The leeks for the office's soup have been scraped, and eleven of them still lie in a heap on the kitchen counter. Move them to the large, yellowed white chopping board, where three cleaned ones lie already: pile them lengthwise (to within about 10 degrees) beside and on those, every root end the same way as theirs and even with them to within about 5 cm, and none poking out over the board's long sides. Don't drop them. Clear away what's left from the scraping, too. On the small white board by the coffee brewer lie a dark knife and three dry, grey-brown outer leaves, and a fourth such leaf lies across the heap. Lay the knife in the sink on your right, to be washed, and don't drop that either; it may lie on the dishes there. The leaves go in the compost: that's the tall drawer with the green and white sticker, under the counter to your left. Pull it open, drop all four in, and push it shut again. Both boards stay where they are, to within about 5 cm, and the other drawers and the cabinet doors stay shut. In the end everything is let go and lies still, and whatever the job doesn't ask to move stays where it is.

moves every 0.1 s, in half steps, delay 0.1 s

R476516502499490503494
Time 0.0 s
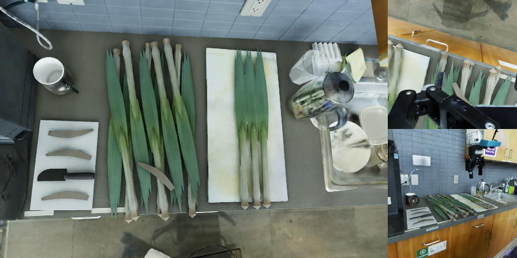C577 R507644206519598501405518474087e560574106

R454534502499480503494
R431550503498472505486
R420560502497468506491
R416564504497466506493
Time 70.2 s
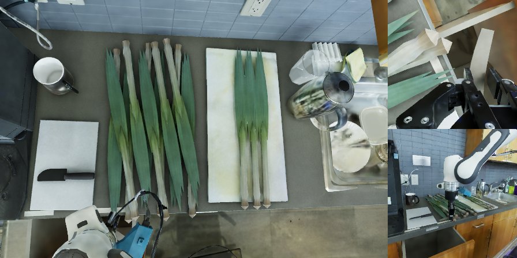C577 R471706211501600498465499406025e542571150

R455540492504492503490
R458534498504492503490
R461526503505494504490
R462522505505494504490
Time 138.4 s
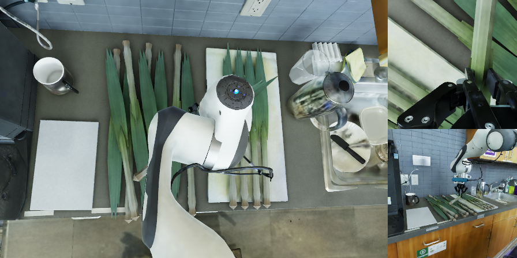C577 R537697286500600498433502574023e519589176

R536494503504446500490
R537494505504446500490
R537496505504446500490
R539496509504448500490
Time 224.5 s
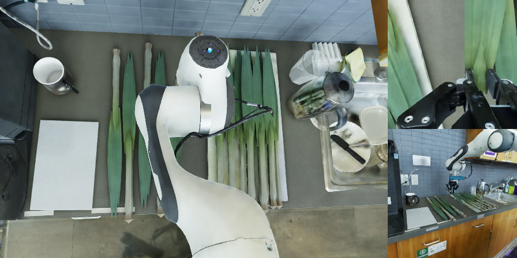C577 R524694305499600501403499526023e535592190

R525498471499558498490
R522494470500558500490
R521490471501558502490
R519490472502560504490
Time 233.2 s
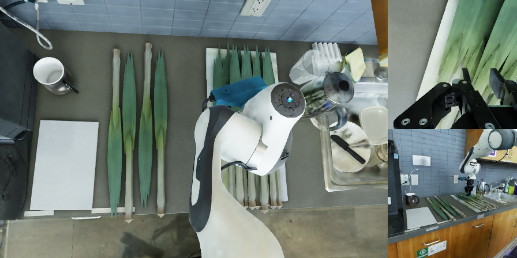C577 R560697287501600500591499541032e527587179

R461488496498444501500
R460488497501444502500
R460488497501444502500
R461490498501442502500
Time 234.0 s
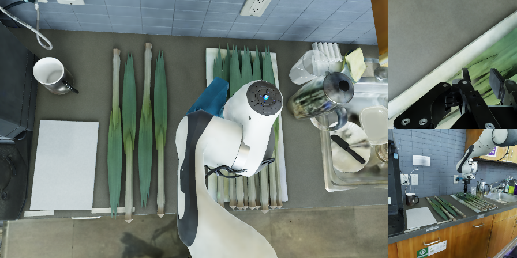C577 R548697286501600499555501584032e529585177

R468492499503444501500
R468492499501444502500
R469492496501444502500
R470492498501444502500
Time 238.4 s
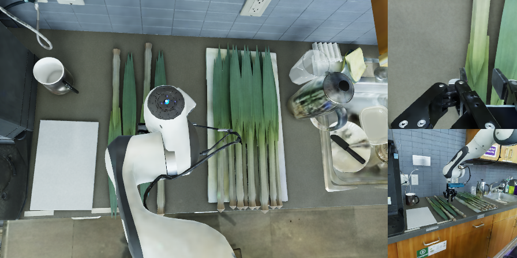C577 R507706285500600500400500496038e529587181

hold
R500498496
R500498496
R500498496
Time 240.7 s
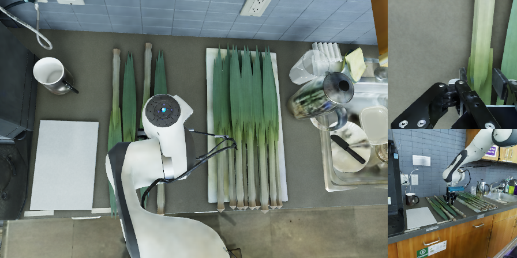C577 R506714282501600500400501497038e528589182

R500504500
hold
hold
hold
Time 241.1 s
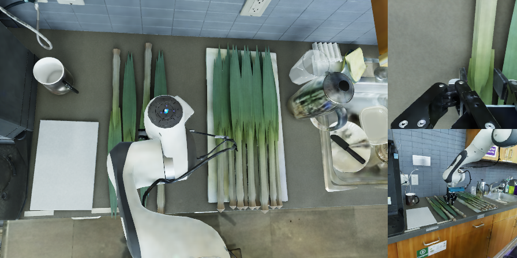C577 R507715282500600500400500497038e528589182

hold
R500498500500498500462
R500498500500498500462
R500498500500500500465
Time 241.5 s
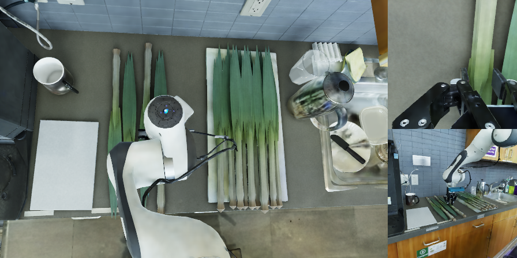C577 R506715282500600500400500496025e528589182

R500498500500500500475
R500498500500500500477
R500498500500500500477
R500498500500500500477
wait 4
R500470500
R500442500
R517412502
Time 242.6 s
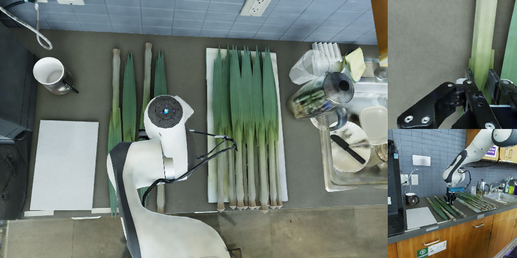C577 R506713282499600500400499496023e529588181

R537388501
R565396499
R585412498
R588436496498502496490
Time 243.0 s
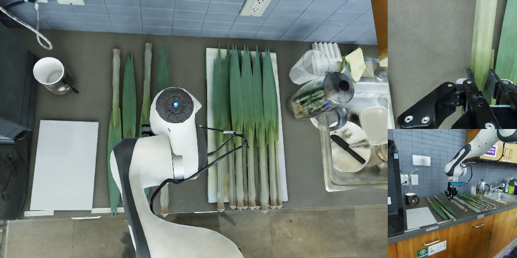C577 R512700284498600501400498496023e533584178

R594460493
R596474489495500496490
R594482486495500496490
R598486488495500496490
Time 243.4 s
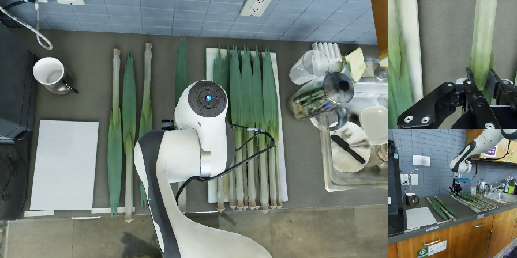C577 R525695286498600502400498498023e538581176

R598488488495500496490
R596490489
R598492488
R592494489
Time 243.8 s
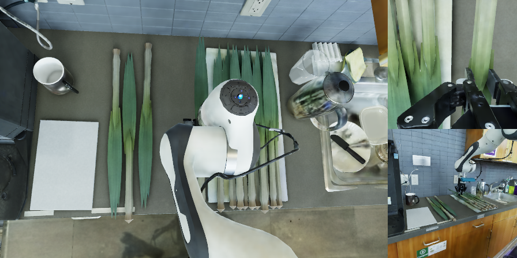C577 R539695287499600502400499499023e542580177

R583496490
R564494488
R549502490
R538508491
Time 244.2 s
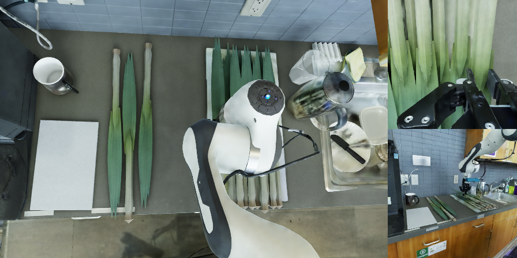C577 R551696287499600501400499498023e544580177

R530512493497500499490
R527512495
R524512498
R522514502
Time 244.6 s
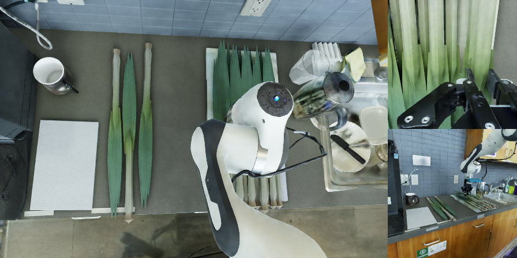C577 R554697285499600500400499498023e545580178

R521514505
R522514507
R520514507
R515510508
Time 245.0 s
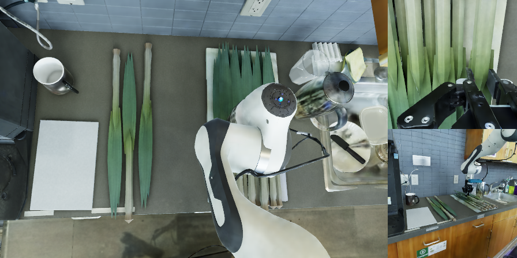C577 R557699285499600499400499498023e546581179

R510506506
R507504505
R506502506
R506502506
R506502506
R505502504
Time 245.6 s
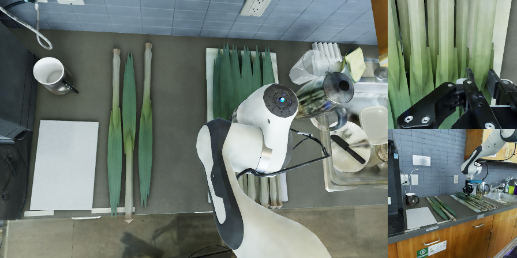C577 R558699286499600500400499498023e546581179

R504502503
hold
hold
R496500502
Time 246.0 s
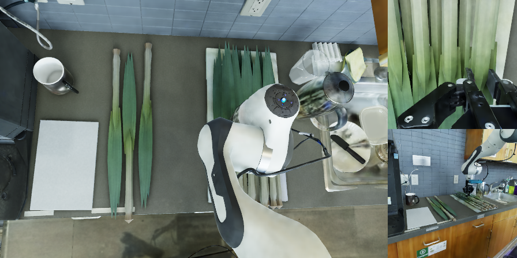C577 R558700286499600500400499498023e545581179

hold
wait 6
R501512502
R503526501
R503536501
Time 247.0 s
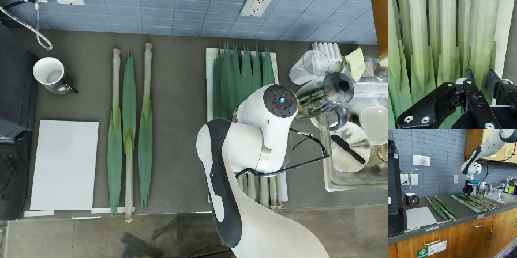C577 R558700286499600500400499499023e545582180

R503542501
R502532499
R501520497
R499508498500500500514
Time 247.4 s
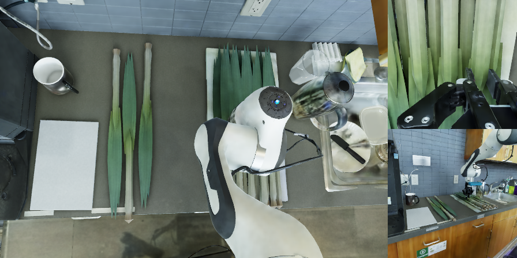C577 R559706286500600500400500499023e543583182

R496500497501500502509
R496500497501500502509
R495500496
R495500496
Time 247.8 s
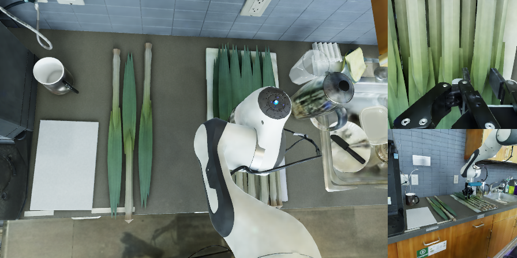C577 R559706287501600500400501499032e543584183

R497500495
R497500495
R499500494
R500498496
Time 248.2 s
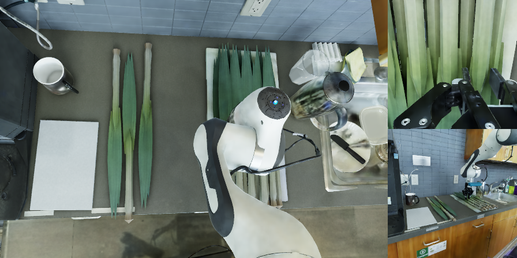C577 R558706287500600500400500499032e543584183

R500498496
R500498496
R500476496
R500456496
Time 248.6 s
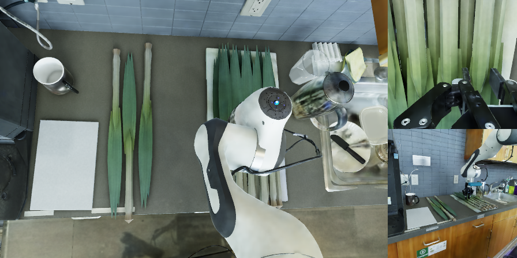C577 R558705287500600500400500499032e544583182

R500436496
R502426492
R476444497495500496500
R450468504493502495500
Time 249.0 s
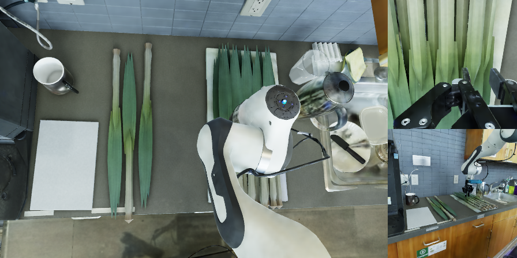C577 R557697287497600503400497498032e545581179

R426490515493502495500
R442502515494502492500
R439506521494502492500
R437508527494502492500
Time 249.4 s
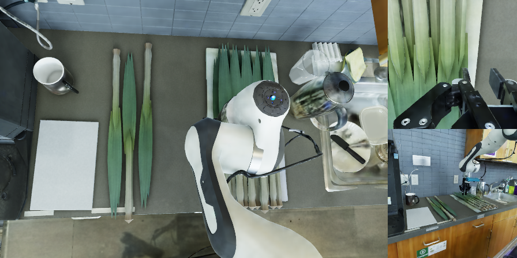C577 R546694288496600503400496498032e544580177

R427508533494502492500
R444508528494502492500
R438512529494502492500
R433514531494502492500
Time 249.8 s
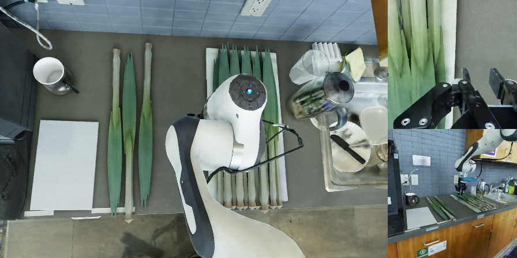C577 R536694290497600503400497498032e541582179

R421516535494502492500
R411524537494504492507
R407532538494504492507
R407538538494504494500e455554551
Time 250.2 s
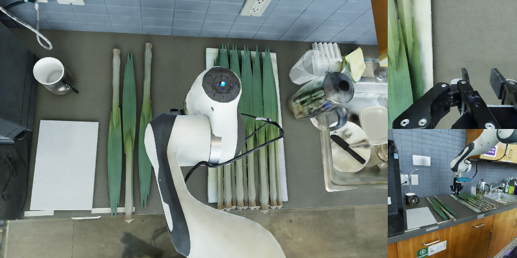C577 R523695294497600503400497498039e536585182

R409542538493502495504e456558553
R412542538493502495505
R421542538494502494500
R443536533494504494500
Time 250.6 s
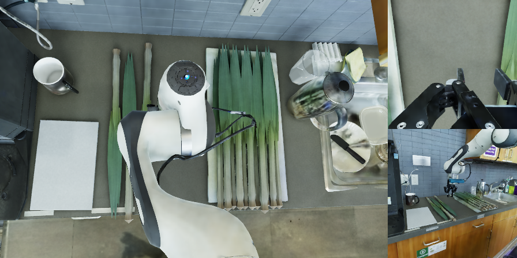C577 R509699297497600503400497497043e532590186

R450532529494504494500
R454528525493504495500
R455524522493502495500
R459524520493502495500
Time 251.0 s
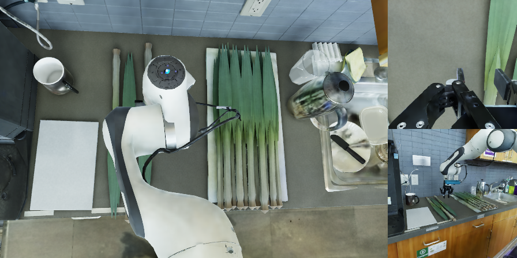C577 R503702300498600502400498498043e529594189

R464524517494502494500
R469524514494502494500
R472522511494502494500
R473522510494502494500
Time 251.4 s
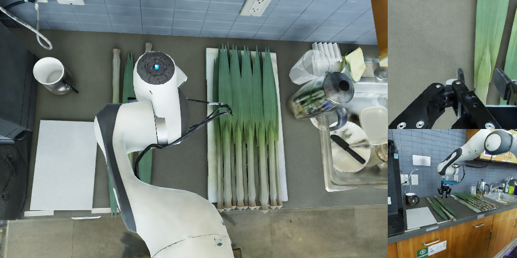C577 R499703302498600502400498498043e527597191

R473520510494502494500
R473522510494502494500
R479520507494502494500
R484520504495502496500
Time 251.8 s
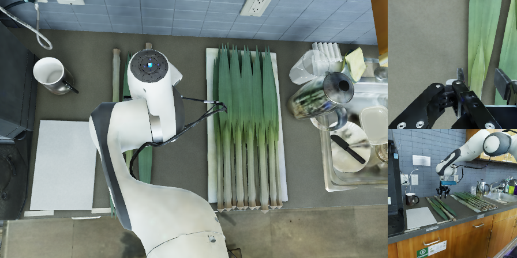C577 R496703303498600502400498498043e526598192

R488518502495502496500
R492516502495502496500
R492516502494502494500
R492516502494502494500
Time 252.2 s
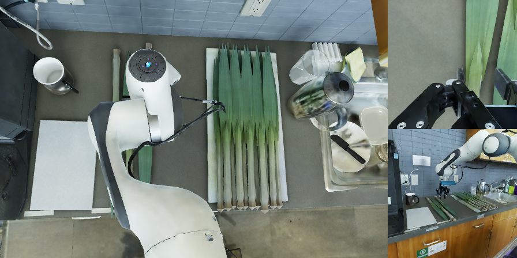C577 R495704303498600502400498498043e525599192

R493514504495502496500
R496510505
R500506504
R504500503
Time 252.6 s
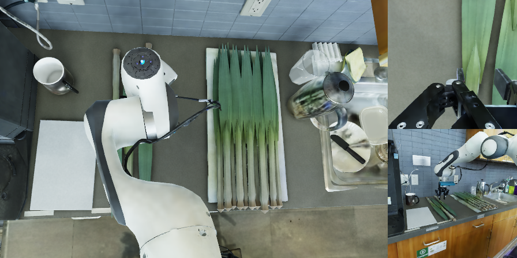C577 R494706303500600500400500499043e524601193

R504496500
R504494498
R501496497
R501498497
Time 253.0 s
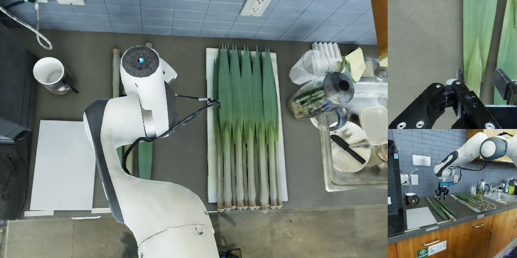C577 R495706304500600500400500499043e524602194

R500498496
R500498496
R500498496
R500498496
R501498497
R501512497
R503522496
R504530498
R502536499500502500500
R502532504
R501530506
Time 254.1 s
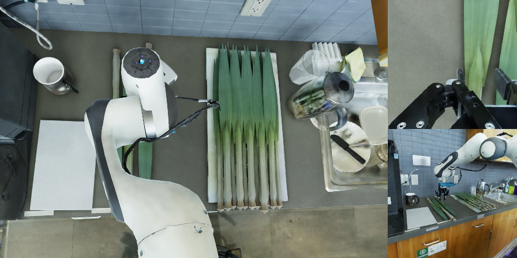C577 R495709302500600498400500500043e523603194

R499528507
R498528510
R498530510
R498528510
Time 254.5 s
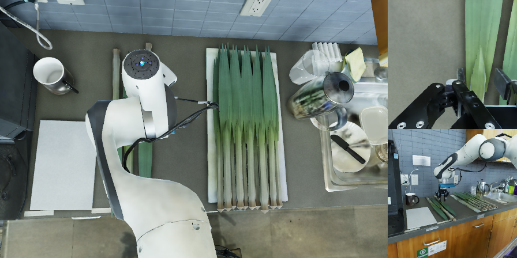C577 R495711302501600498400501500043e523604195

R498522510
R498518510
R497514511
R497512511
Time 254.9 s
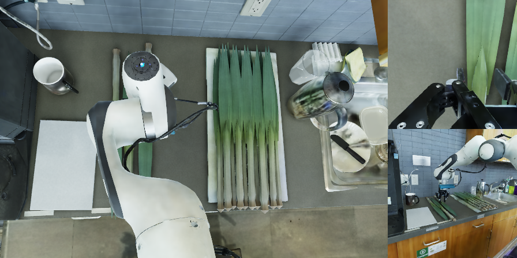C577 R495713302501600498400501500043e523605195

R497512506
R497508504
R498504501
hold
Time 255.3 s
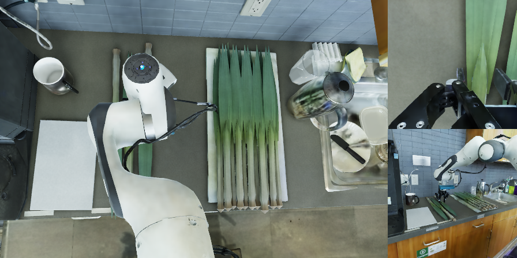C577 R495714303500600500400500500043e522605195

hold
hold
hold
hold
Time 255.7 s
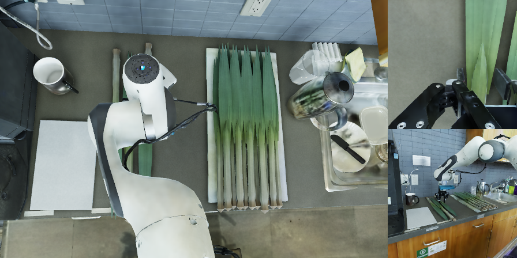C577 R495714303500600500400500500043e523605195

hold
hold
hold
R500496500500500500460
R500496500500500500460
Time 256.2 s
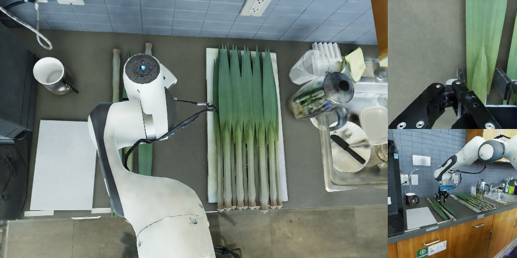C577 R495714303500600500400500500040e523605195

R500496500500500500460
R500498500500500500470
R502498499500500500477
R502498499500500500477
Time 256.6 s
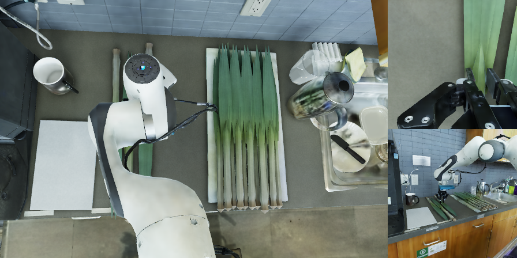C577 R495714303500600500400500500023e523605195

R502498499500500500477
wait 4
R502472499
R502444499
R503402496
R506370494499502498490
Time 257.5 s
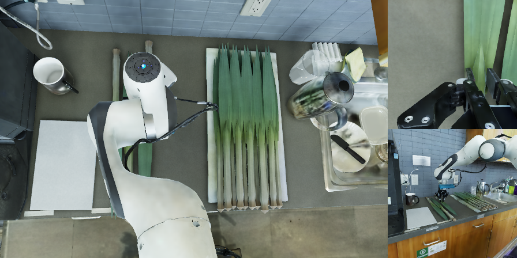C577 R494709304498600501400498500023e524602194

R520376491498512496490
R533398489497524495490
R544440485496538493490
R552476483495548491490
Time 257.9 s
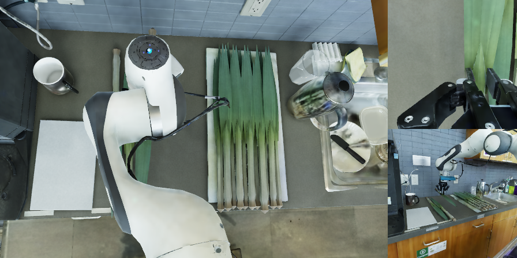C577 R497691304496600502401496509023e527596190

R557498479495552491490
R557506474496556493490
R556504472497556495490
R552498474498558496490
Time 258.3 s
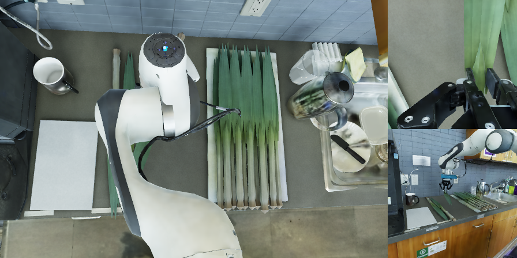C577 R505691302499600500407499536023e529594188

R550494475499558498490
R549494476502558499490
R547494477502558499490
R547494477502558499490
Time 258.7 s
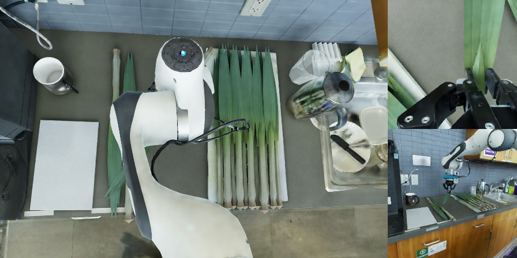C577 R514690300500600499420501561023e530591186

R545496478502560499490
R545496478503560501490
R545496478503560501490e517476477
R545494478503558501490e517476477
